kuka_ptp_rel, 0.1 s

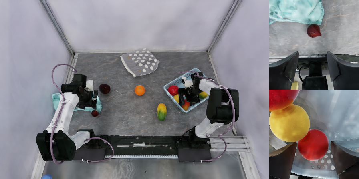R joints -5 95 53 -44 -14 -15, 246 -299 35, 8 23 -97, 16 -96 -21, 75. L joints 0 65 54 -66 0 3, 183 309 143, 24 -1 -97, -4 -100 0, 66. Camera -165 16 950, 50 2 -87, 0 -100 -3

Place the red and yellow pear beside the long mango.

R: GRIP(75.5)
L: PTP_REL {A1 -0.06, A2 -0.01, A3 -0.04, A4 0.04, A5 -0.02, A6 -0.07}
L: GRIP(66.8)
